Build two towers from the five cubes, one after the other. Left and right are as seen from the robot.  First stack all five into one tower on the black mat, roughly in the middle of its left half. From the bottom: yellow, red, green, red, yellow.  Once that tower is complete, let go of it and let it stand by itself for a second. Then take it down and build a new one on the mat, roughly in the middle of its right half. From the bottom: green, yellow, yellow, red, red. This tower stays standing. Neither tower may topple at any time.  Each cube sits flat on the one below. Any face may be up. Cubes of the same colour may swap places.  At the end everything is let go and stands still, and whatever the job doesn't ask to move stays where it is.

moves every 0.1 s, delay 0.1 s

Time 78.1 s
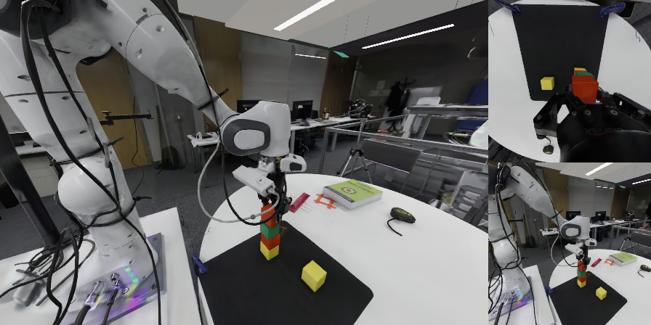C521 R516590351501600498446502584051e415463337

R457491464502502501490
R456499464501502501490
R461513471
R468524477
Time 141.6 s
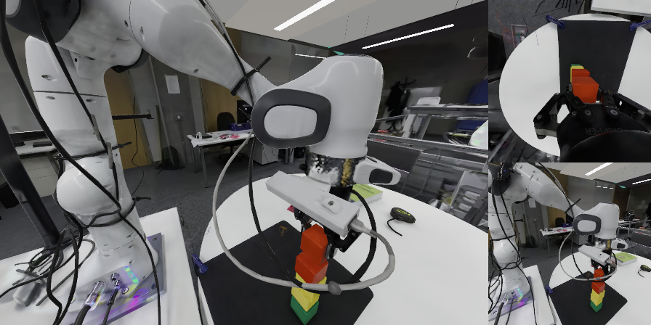C521 R534578313500600500446500584051e427466341

R498502499
hold
hold
hold
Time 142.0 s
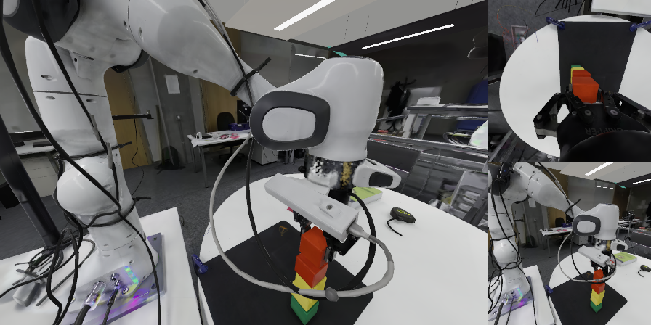C521 R534578312500600500447500585051e427466341

hold
hold
hold
R499505499
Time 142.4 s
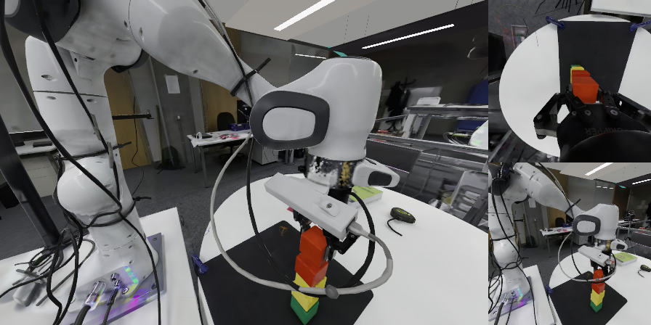C521 R534579313500600500446500584051e427466341

R498510498
R498513498
R499514498
R500510499500500500518
R500507499500500500518
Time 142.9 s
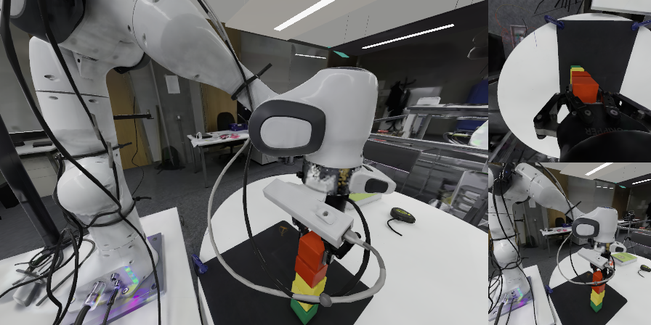C521 R533582313500600500447500585051e428466342

R500503499500499500537
R500500499500499500531
R500490499501499500522
R500480499501500500512
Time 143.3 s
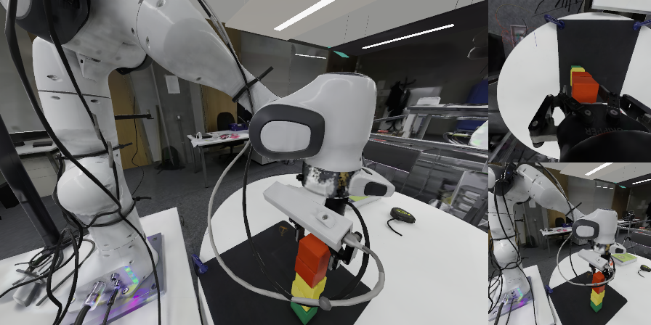C521 R533583313500600500447500585079e429467343

R500460499
R498442500
R494434501
R492433501
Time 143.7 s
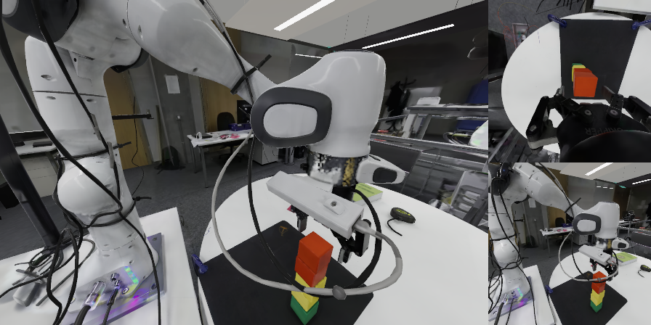C521 R535575312502600500446501584087e426466340

R490447500
R490461499499501503500
R490477498498501503500
R491487498497502504500
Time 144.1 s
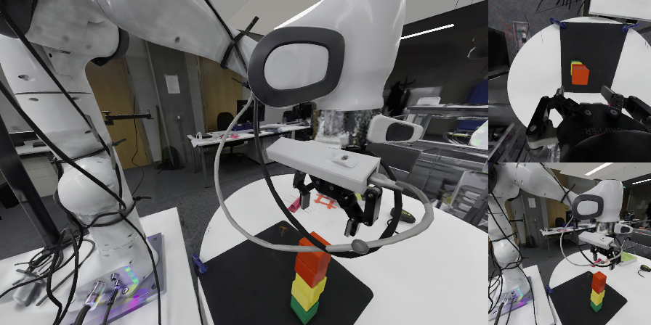C521 R535560313503600502445500584087e420464335

R492492498497502504500
R492493498497502504500
R493492497497502503500
R493492496497502503500
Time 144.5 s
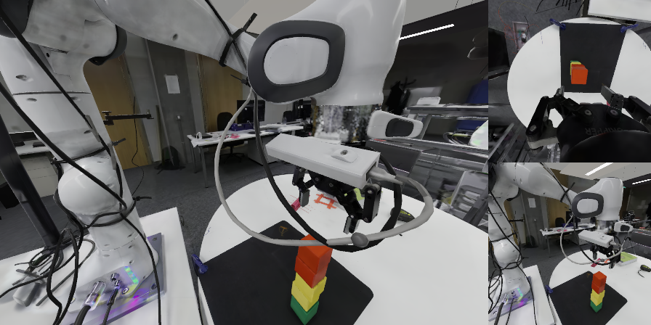C521 R535560313502600502445499584087e419464335

R494493498498501502500
R496494500
R497496501
R498498501
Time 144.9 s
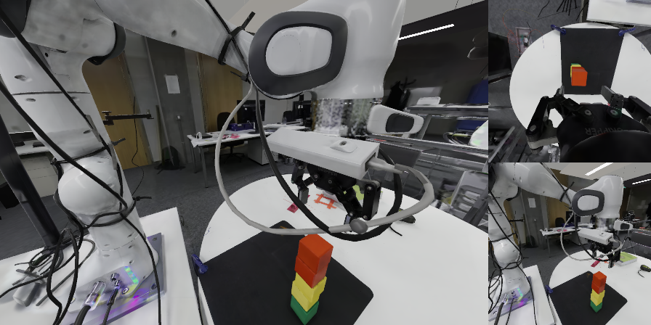C521 R534558312500600500447500584087e418464334

hold
hold
hold
R500502499
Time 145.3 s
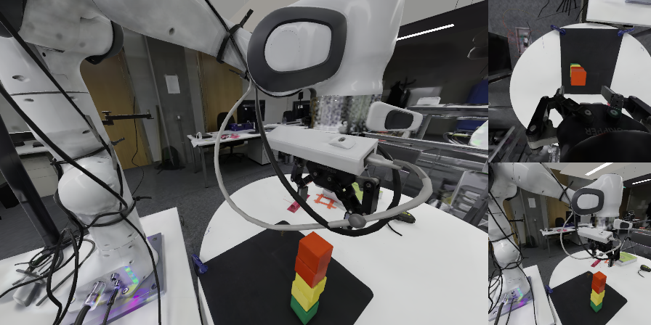C521 R533557312500600500447500585087e418464334

R500502499
R500502499
R500502499
R500502500
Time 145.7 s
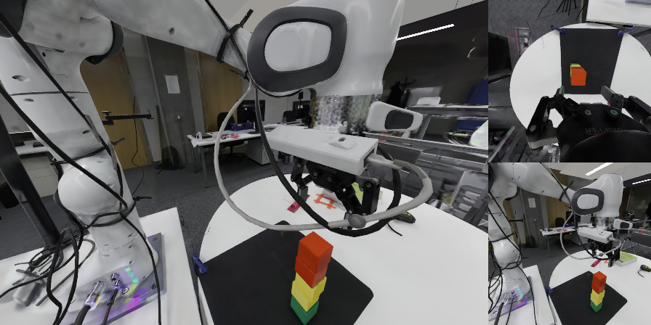C521 R533557312500600500447500585087e418464334

R500502500
hold
hold
hold
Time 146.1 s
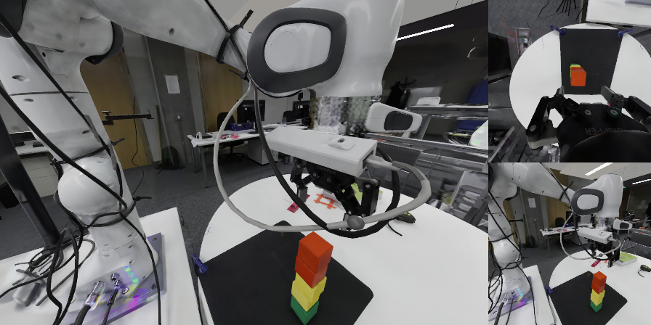C521 R533557312500600500447500585087e418464334

hold
hold
hold
hold
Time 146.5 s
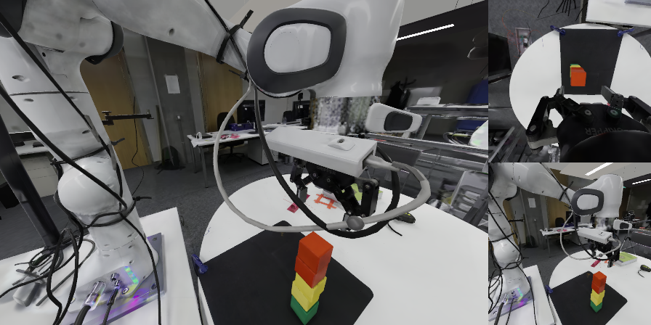C521 R533558312500600500447500585087e418464334

done
